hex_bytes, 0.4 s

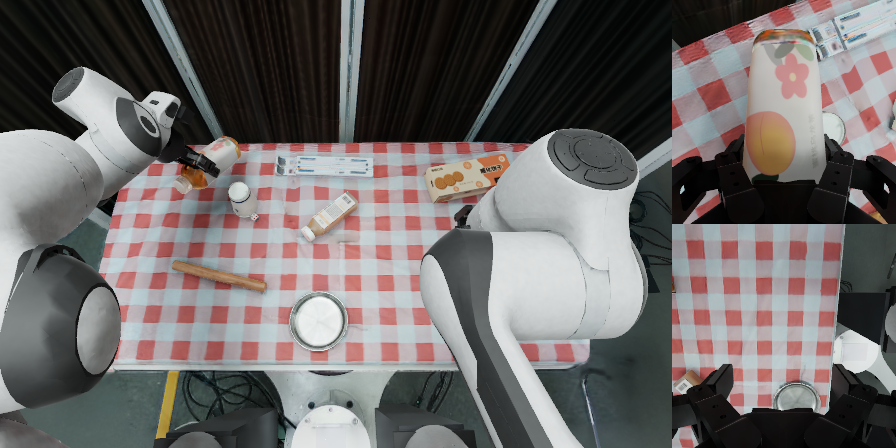R 204 578 169, -1 100 1, 1 1 -100, 85. L -313 743 459, 31 94 12, 87 -23 -44, 58. Camera 893, 0 92 39, 100 0 0

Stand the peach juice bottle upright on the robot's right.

80080080080080080000484DA6B80F7B77046BBC9A
